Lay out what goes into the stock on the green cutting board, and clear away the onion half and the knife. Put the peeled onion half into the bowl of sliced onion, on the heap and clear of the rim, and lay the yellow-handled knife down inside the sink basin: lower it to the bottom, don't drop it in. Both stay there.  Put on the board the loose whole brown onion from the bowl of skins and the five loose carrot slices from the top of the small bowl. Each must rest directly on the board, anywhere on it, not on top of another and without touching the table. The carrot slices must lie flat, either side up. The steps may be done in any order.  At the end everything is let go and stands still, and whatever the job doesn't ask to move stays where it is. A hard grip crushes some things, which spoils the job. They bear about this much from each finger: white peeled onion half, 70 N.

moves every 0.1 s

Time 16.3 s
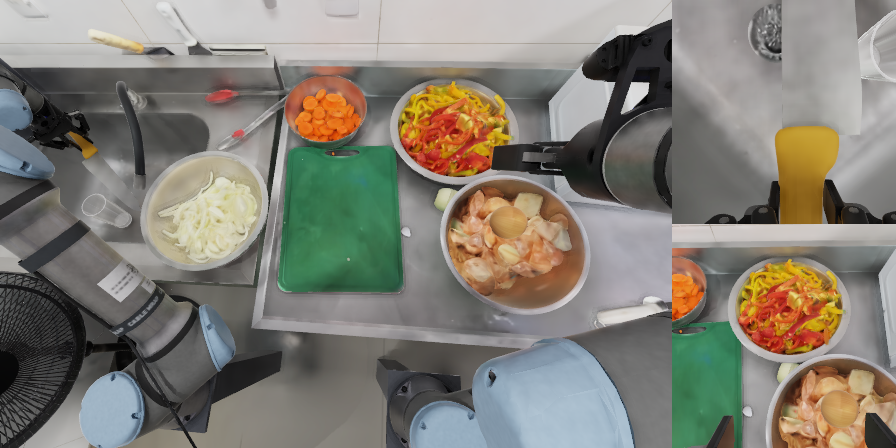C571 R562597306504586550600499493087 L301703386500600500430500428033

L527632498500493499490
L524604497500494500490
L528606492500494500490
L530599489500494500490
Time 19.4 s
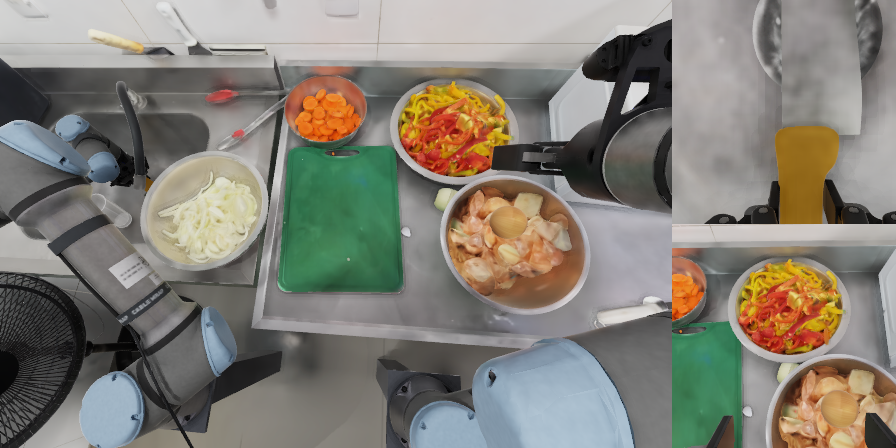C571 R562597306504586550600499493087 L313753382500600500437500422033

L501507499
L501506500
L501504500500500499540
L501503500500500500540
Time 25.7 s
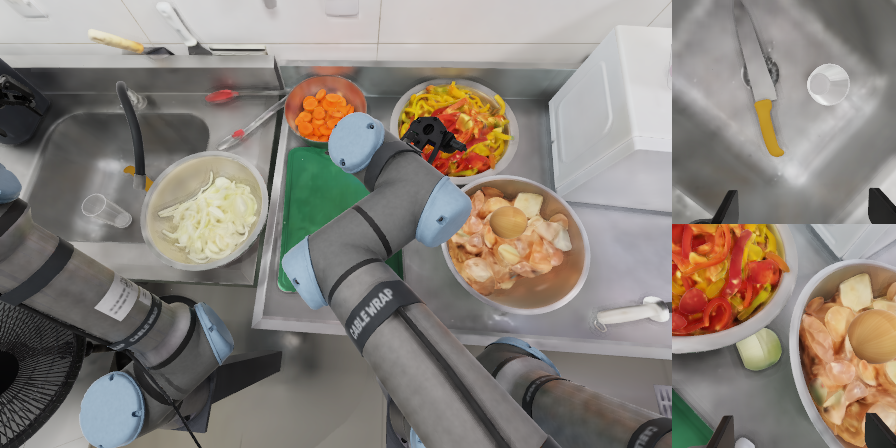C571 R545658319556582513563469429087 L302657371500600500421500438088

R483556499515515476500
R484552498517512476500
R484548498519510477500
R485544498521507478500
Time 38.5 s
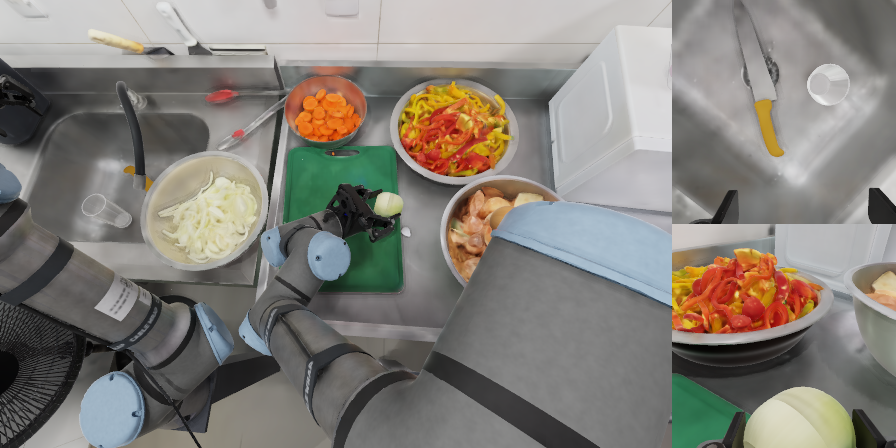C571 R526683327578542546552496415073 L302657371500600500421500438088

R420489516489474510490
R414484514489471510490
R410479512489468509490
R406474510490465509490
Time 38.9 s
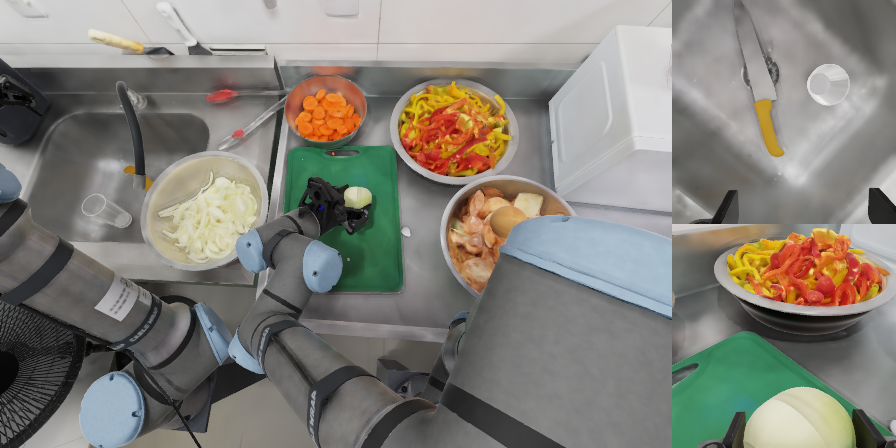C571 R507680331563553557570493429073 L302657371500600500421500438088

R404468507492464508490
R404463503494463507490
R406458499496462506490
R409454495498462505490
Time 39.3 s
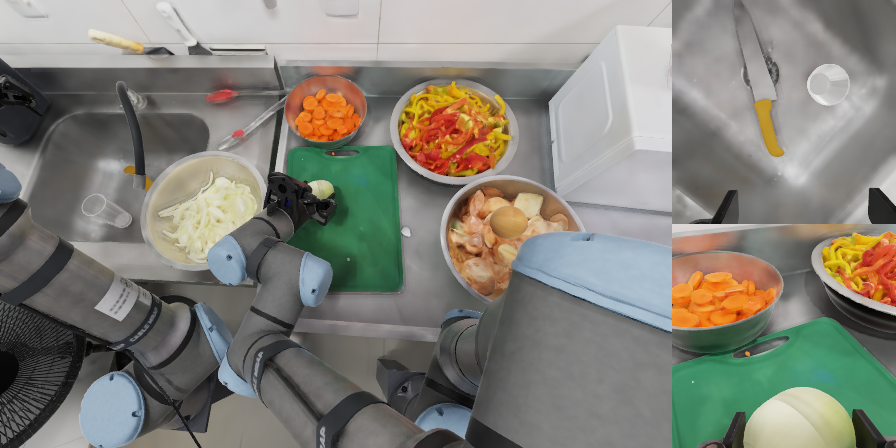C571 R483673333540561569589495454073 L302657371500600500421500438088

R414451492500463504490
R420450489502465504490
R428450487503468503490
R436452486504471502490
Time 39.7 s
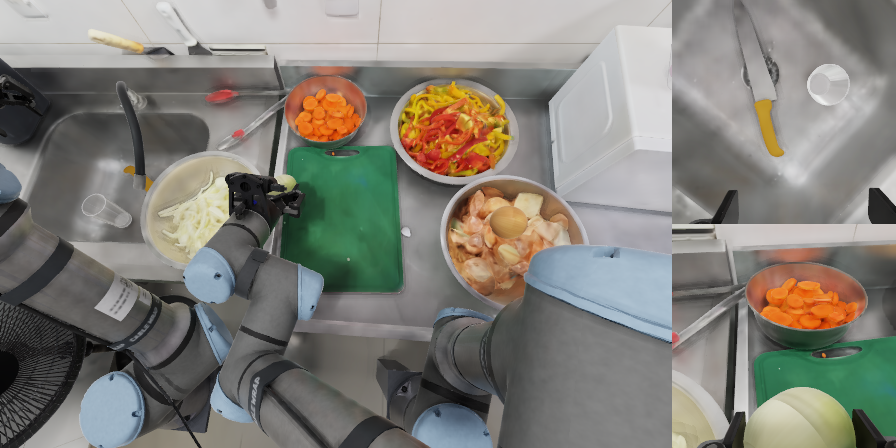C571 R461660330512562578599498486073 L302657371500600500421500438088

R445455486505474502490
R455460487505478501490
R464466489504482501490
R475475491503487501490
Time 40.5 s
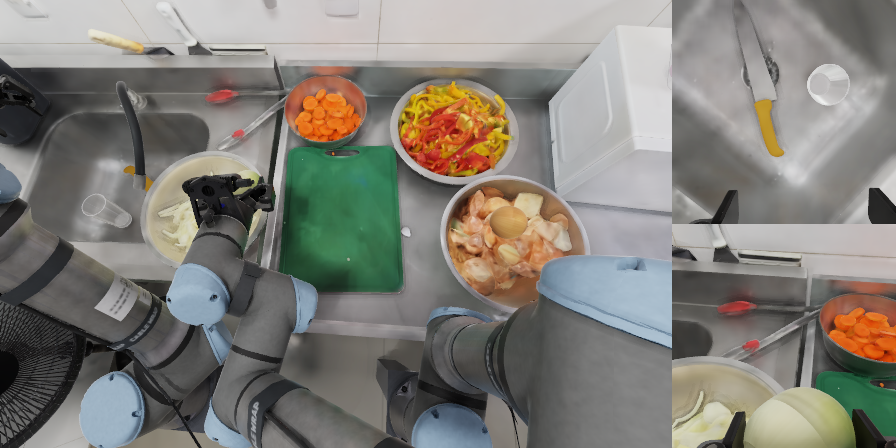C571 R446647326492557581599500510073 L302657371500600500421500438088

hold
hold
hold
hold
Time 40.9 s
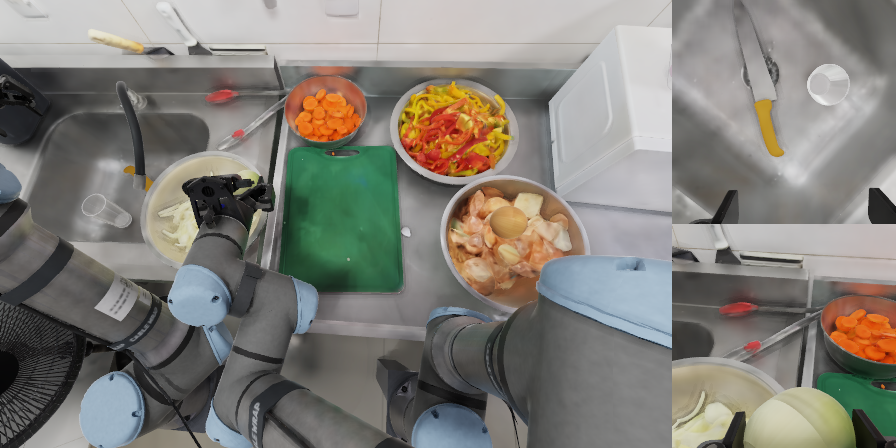C571 R446647326491557582599500511073 L302657371500600500421500438088

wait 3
R498502500499499500490
R494509501496497499490
R486520501493493499490
R477532502490488498490
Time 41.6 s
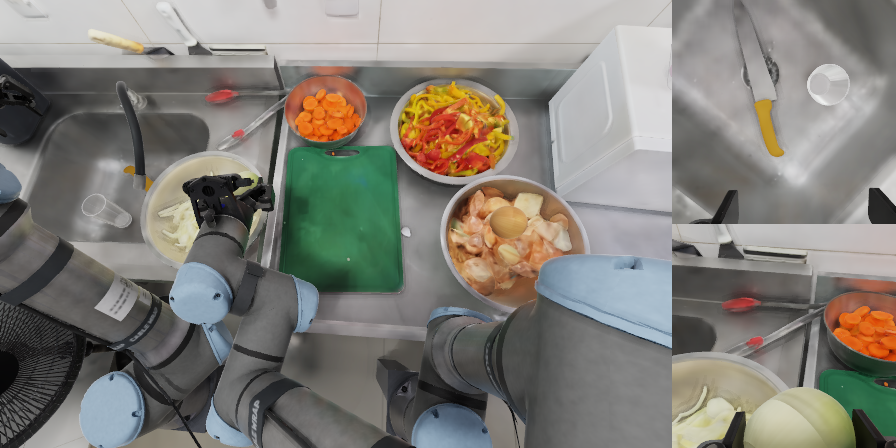C571 R445649326489559580599500513073 L302657371500600500421500438088

R467542503487482498490
R459550503486475499490
R451554503486469500490
R446555502488463502490
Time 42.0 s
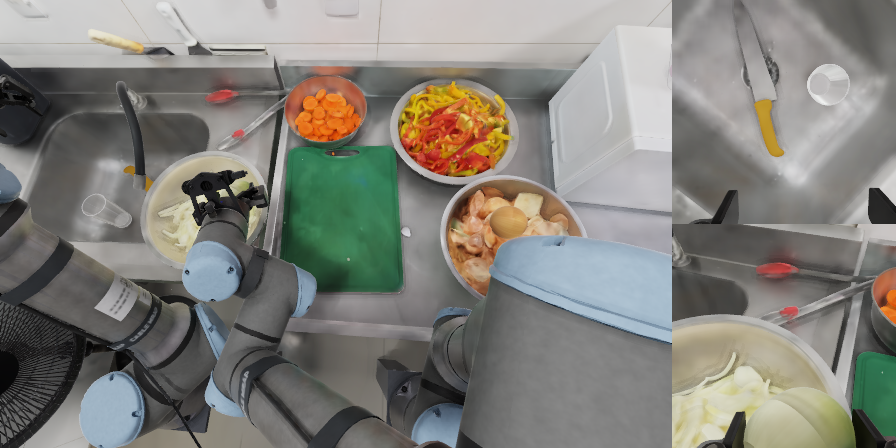C571 R436661326476568569595501532073 L302657371500600500421500438088

R443552501491458504490
R443547499495455506490
R446540498499453508490
R451533496504452510490
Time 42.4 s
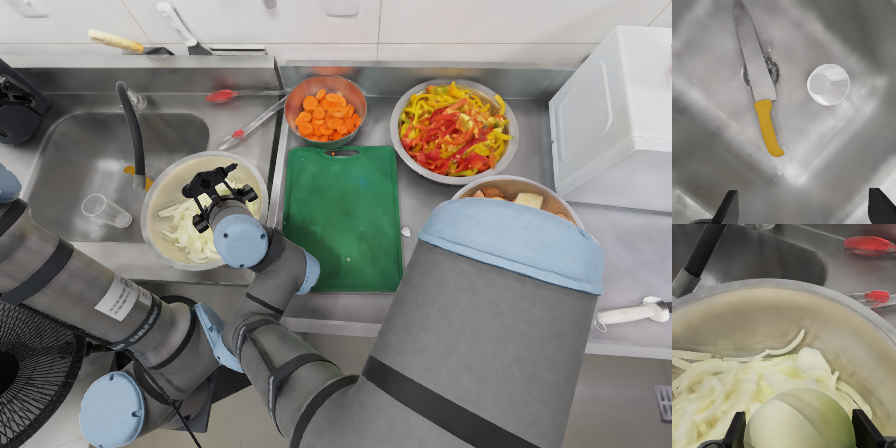C571 R422673326451570552577507563073 L302657371500600500421500438088

R459525495509453511490
R467519493512456512490
R476513492515460512490
R484509491515465512490
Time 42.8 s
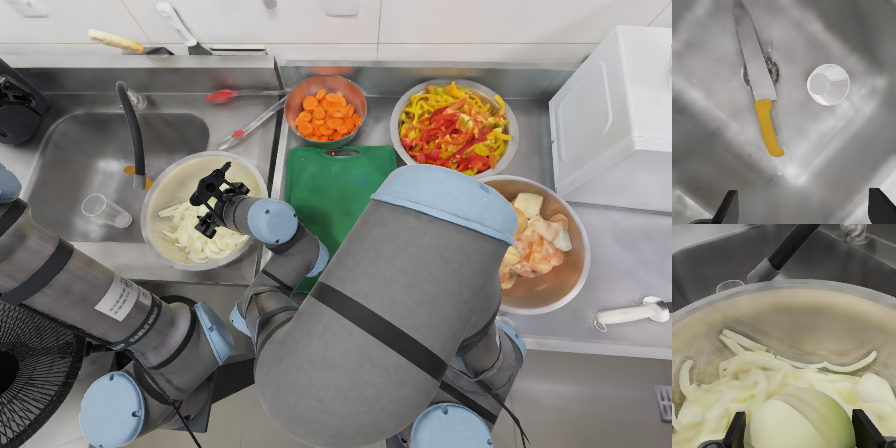C571 R413678324429561534548507588073 L302657371500600500421500438088

R490506492514472510490
R495504493511479508490
R497502496507487505490
R499501498504492503490
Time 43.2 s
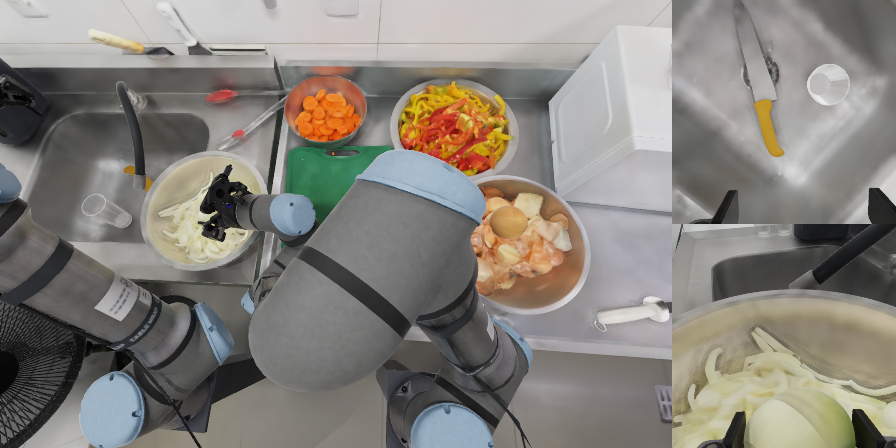C571 R412679323419553525531501595073 L302657371500600500421500438088

R499501499502496502490
hold
hold
hold
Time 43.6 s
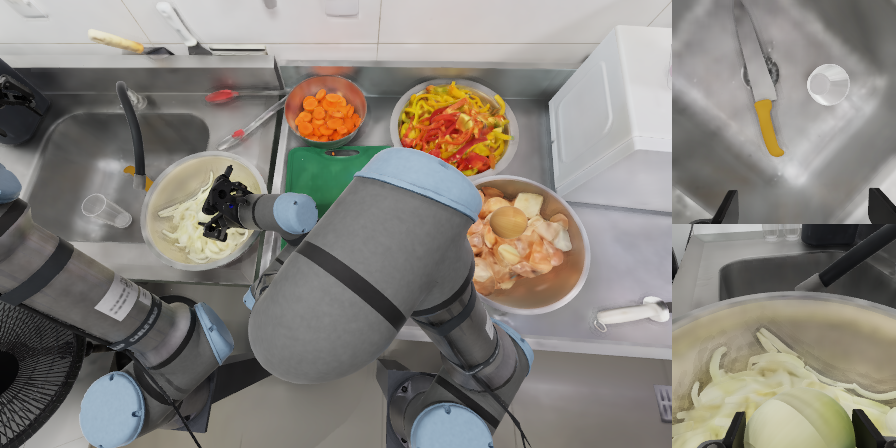C571 R411679322418552523527500596073 L302657371500600500421500438088

hold
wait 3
R500503500
R500506500
R500505500500501500514
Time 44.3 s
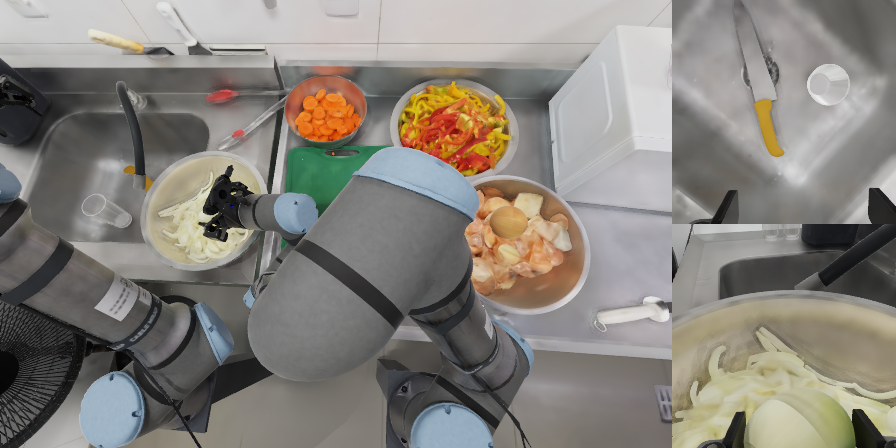C571 R411680322417551523527500596073 L302657371500600500421500438088

R500503500500500500514
R500495500500500500514
R500489499500500500514
R500483499500500500514
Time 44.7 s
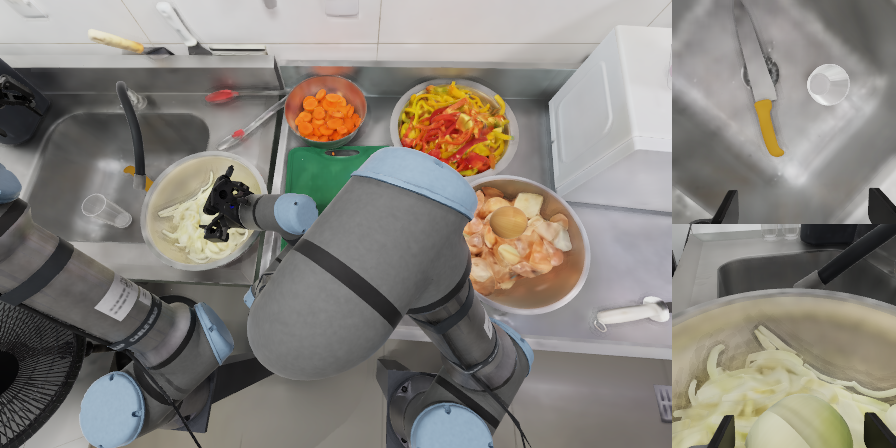C571 R411679323418551524527500596087 L302657371500600500421500438088

R500477499
R500477499
R500482499
R500488499
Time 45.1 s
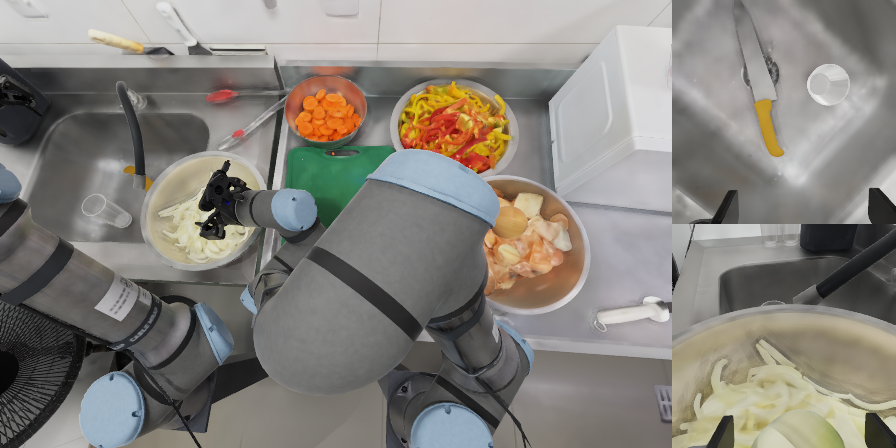C571 R411674323417551524528500596087 L302657371500600500421500438088

R500493499
R500496499
R500498499
hold
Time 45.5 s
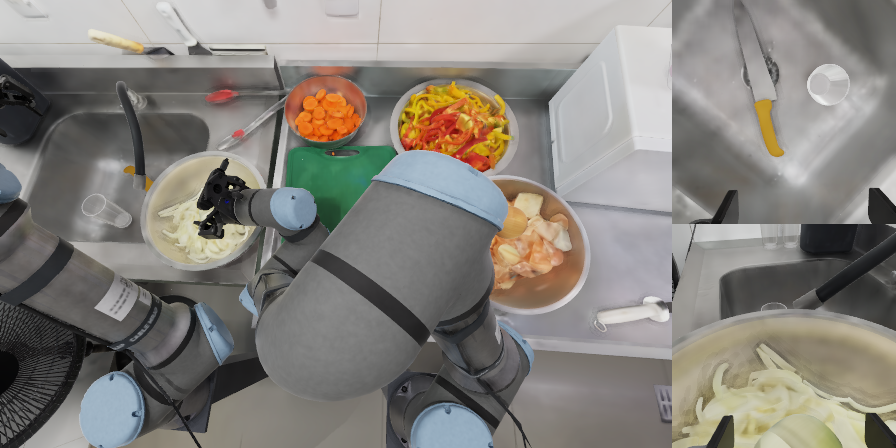C571 R411673323417551524528500596087 L302657371500600500421500438088

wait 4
R502500502
R508497507500501498500
R519493514500502496500
R532488523501503494500
R547483531501505492500
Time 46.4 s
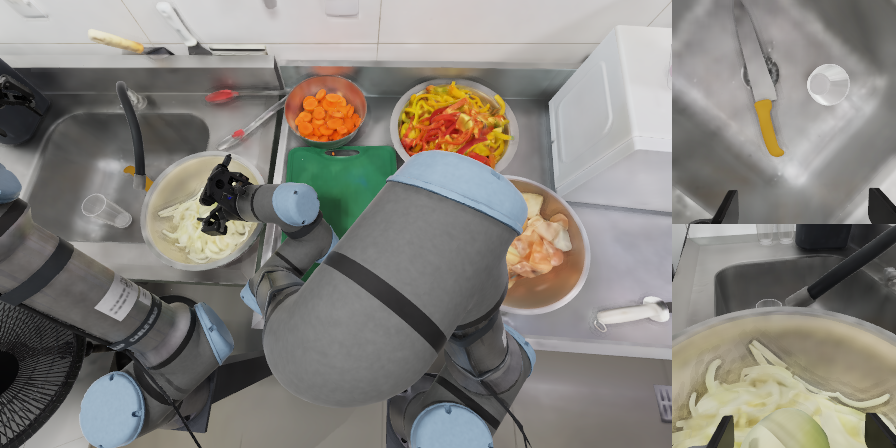C571 R414672324419553524528500596087 L302657371500600500421500438088

R562478537501506490500
R577474540500507488500
R592471540500508486500
R606469537499509485500
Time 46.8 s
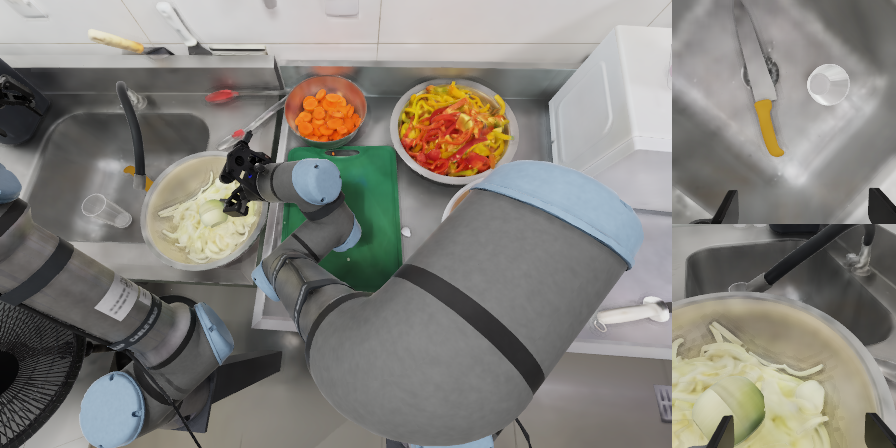C571 R432666335426561530534496594087 L302657371500600500421500438088

R619467530498509483500
R630466522497509483500
R602474513497507487500
R607474504496507487500
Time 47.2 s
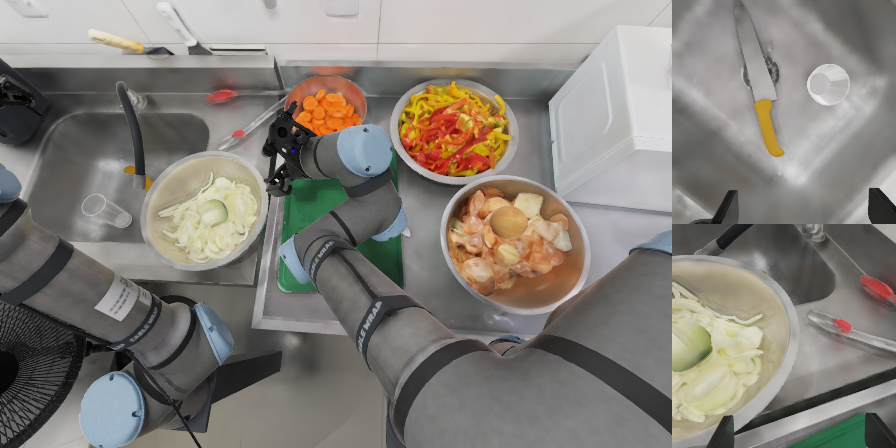C571 R457659341436570533540492592087 L302657371500600500421500438088

R612475493495507487500
R624473482493507486500
R599479482494506489500
R603479472493506489500
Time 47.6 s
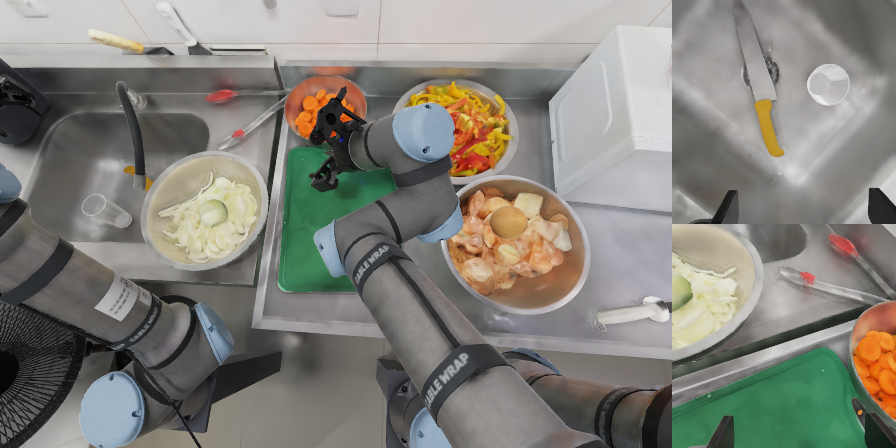C571 R487652339447578533544492589087 L302657371500600500421500438088

R603480462493506490500
R609480451492506489500
R610481440491506490500
R605483433490505491500
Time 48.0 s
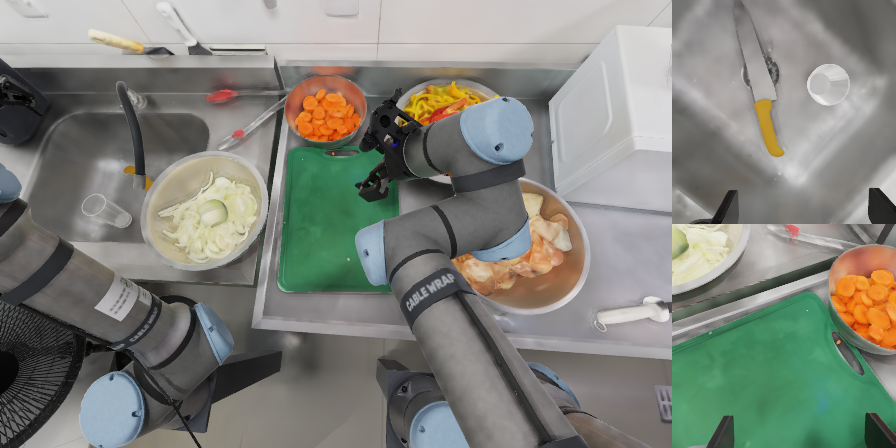C571 R512647329456585531548493587087 L302657371500600500421500438088

R595486428490505492500
R582488428490504493500
R569491431491504495500
R556493439492503496500
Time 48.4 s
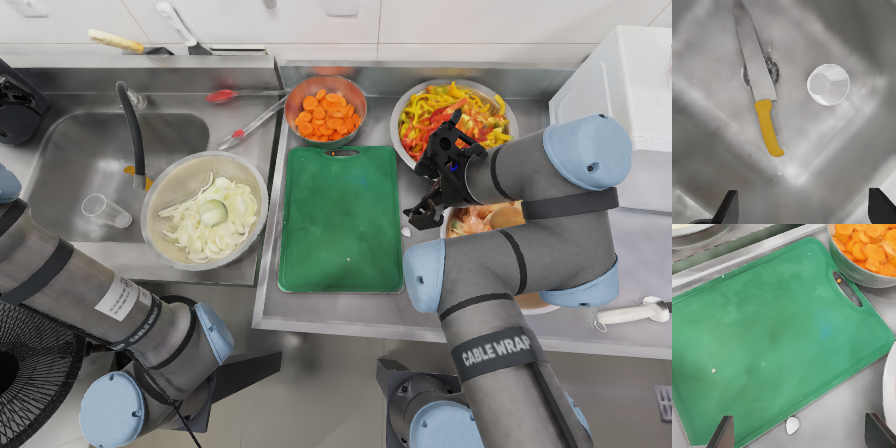C571 R533644313463589525551497586087 L302657371500600500421500438088

R542495449494503497500
R529497462495502498500
R518498476497501499500
R510499486
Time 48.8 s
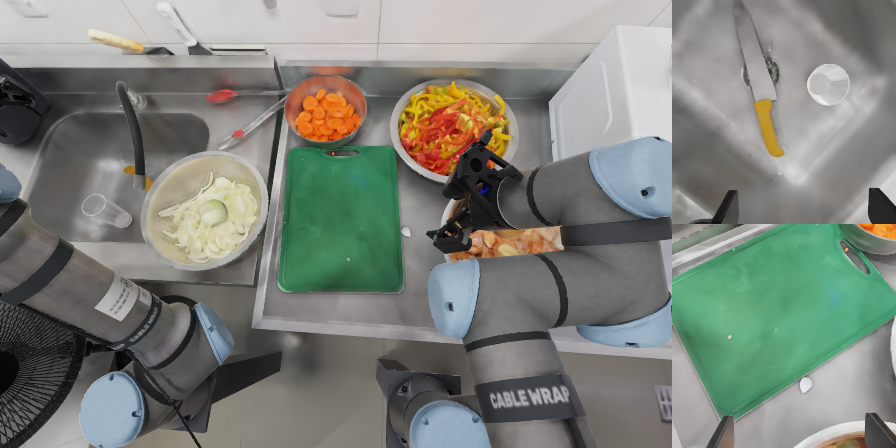C571 R541643303465591522553500585087 L302657371500600500421500438088

R506500493
R503500497
R501500498
hold
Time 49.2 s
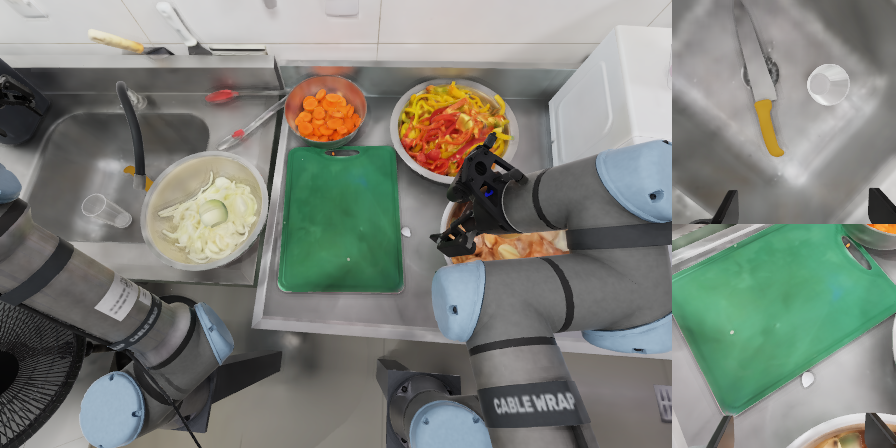C571 R542643302465591521553500585087 L302657371500600500421500438088

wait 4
R513506506499502497500
R545521518494505489500
R588541528488509479500
R626557532481511472500
R610549525484509476500
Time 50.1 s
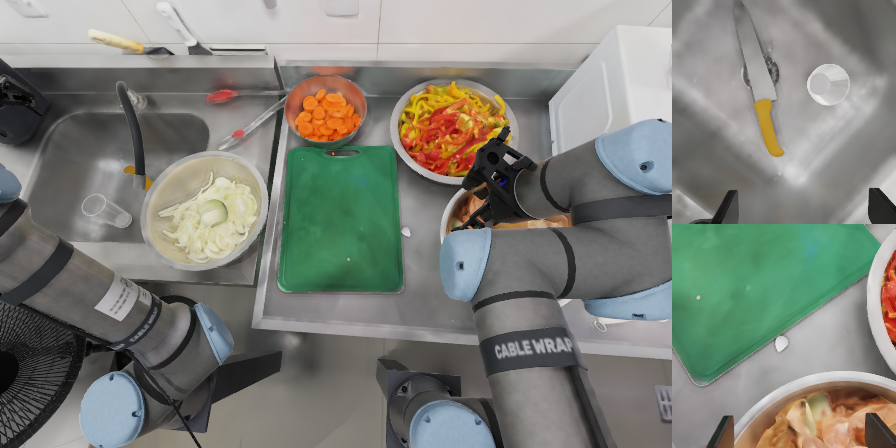C571 R559651307480597515558499582087 L302657371500600500421500438088

R617552517481508476500
R598543509484506481500
R572531505488504486500
R547520502492502491500
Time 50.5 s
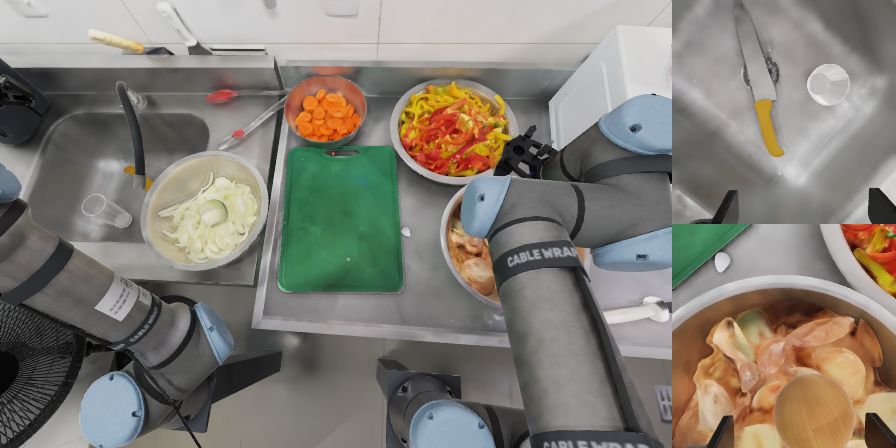C571 R583662310497600503562500578087 L302657371500600500421500438088

R526511501496501495500
R513505501498500498500
R506502501
R503500501
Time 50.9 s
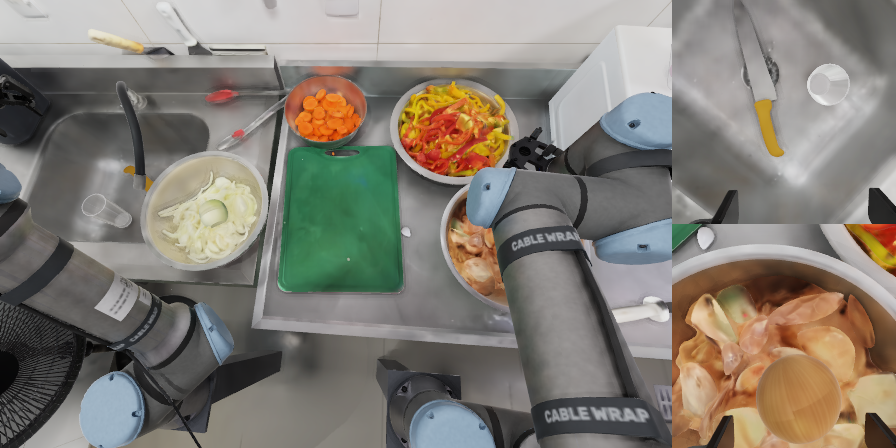C571 R588664310499600500563500578087 L302657371500600500421500438088

hold
hold
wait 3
R499513501
R500538501
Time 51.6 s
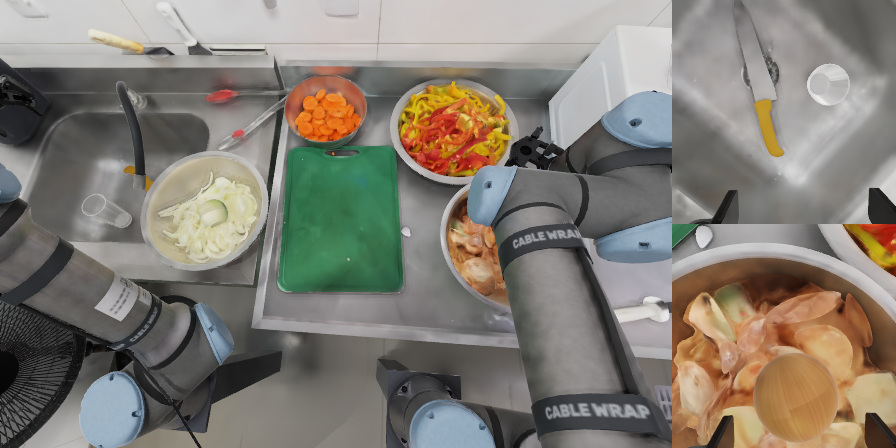C571 R588664311500600500562500578087 L302657371500600500421500438088

R500551501
R500546499
R500533499
R500519498
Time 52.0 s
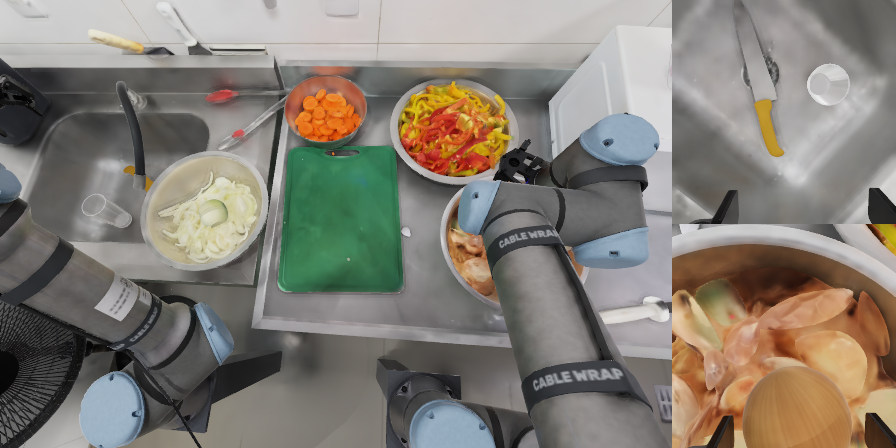C571 R588675311500600500562500578087 L302657371500600500421500438088

R500510499
R500505499
R499503499
R499502499
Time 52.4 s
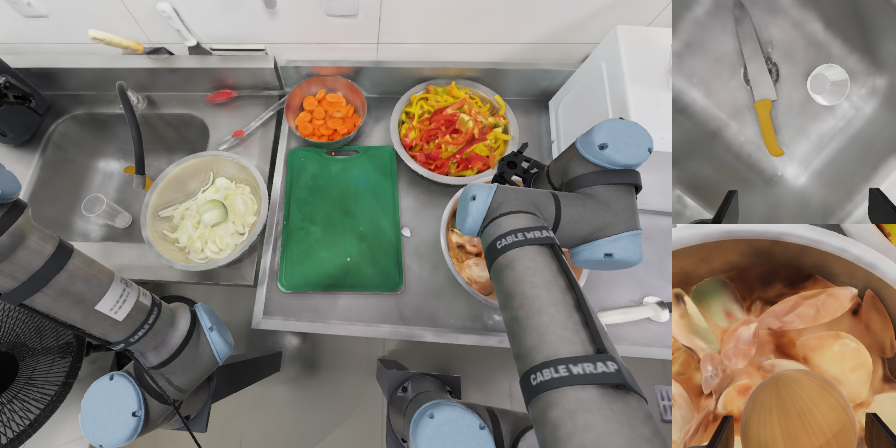C571 R588676311500600500562500578087 L302657371500600500421500438088

hold
hold
hold
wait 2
R500499500500500500460
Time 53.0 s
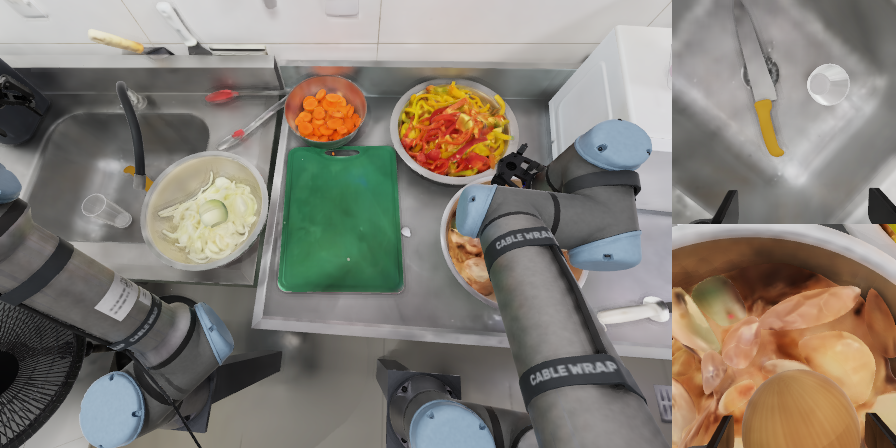C571 R588677311500600500562500578087 L302657371500600500421500438088

R500499500500500500460
R500499500500500500460
hold
R500499501500500499460
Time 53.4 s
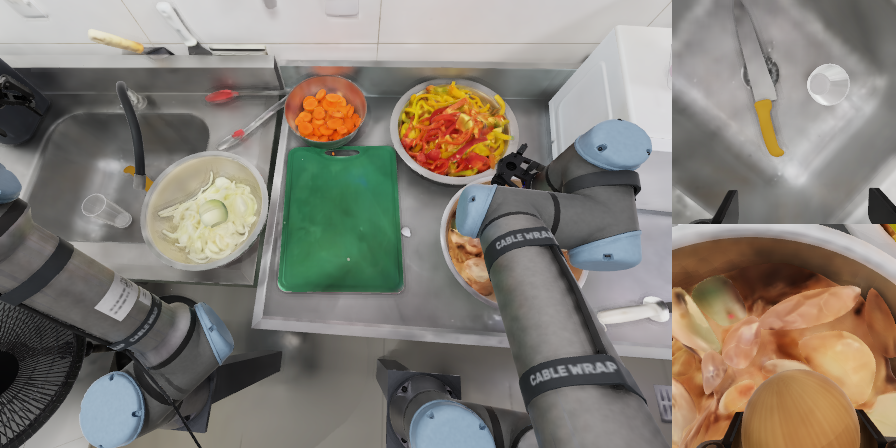C571 R588677310499600500563500578074 L302657371500600500421500438088

R500499501500500499460
R501500501500500499460
R501500501500500500460
hold
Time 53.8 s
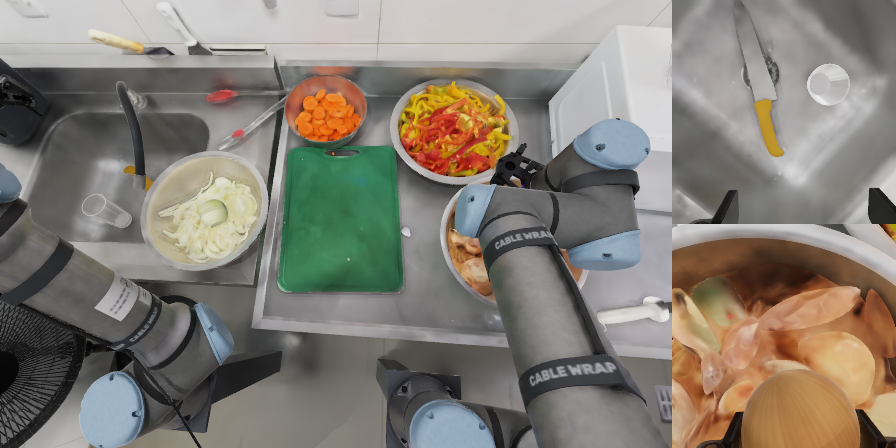C571 R588677311500600500562500578074 L302657371500600500421500438088

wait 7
R490490502500496500490
R464468504500485500490
R432438502500471500490
R406414494500459500490
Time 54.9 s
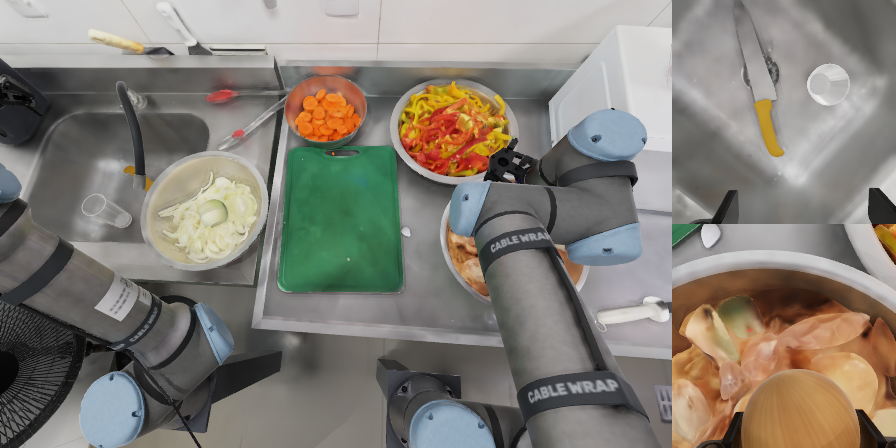C571 R584673311500600500557501582074 L302657371500600500421500438088

R420426493500465500490
R419424483500463500490
R436438480500469500490
R454455483501478500490
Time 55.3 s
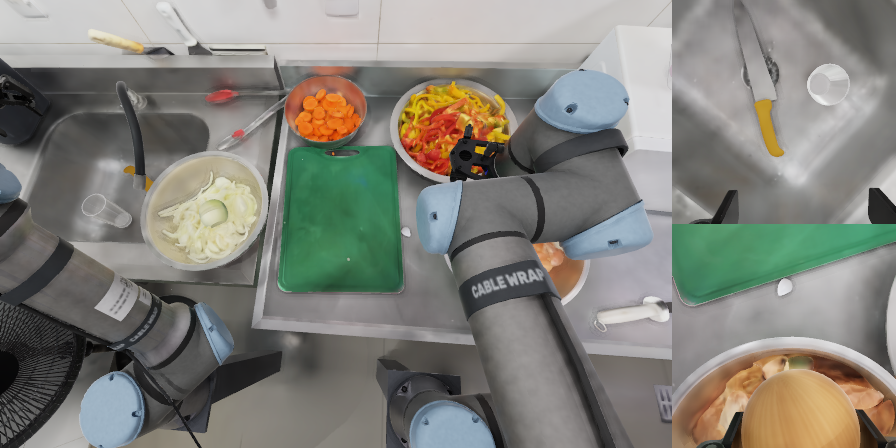C571 R562652309500600499526501597074 L302657371500600500421500438088

R471471487501486500490
R485484492501492500490
R492492496500496500490
R496496498
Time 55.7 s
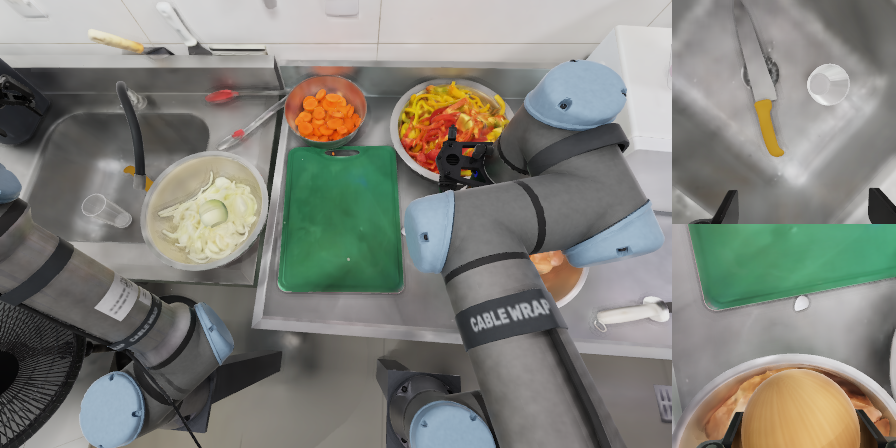C571 R556647306500600500517500598074 L302657371500600500421500438088

R498498499
hold
hold
hold
